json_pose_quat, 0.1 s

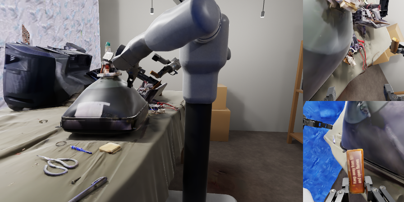R 216 -249 250, 44 87 -24, 57 -47 -67, 22. L 297 56 261, 11 -92 -38, -41 -39 82, 72. Camera 102 1006 359, 12 -97 -21, -99 -12 0
{"right": {"position": [0.216, -0.249, 0.250], "rotation": [0.496, -0.775, -0.134, -0.367], "gripper": 0.022}, "left": {"position": [0.297, 0.056, 0.261], "rotation": [0.532, 0.818, -0.147, 0.163], "gripper": 0.072}}

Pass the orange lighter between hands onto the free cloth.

{"right": {"position": [0.226, -0.217, 0.274], "rotation": [0.559, -0.734, -0.105, -0.371], "gripper": 0.000}, "left": {"position": [0.290, 0.013, 0.286], "rotation": [0.585, 0.774, -0.154, 0.184]}}
